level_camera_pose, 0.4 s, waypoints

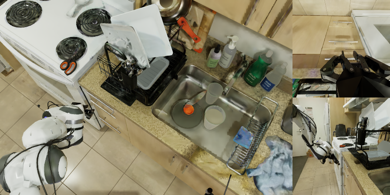R -343 1352 589, 35 80 48, -81 0 59, 42. Camera 1273, -1 90 44, 100 1 0
R414838397535580548419500559042

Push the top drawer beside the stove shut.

R414838391535581547420500559042
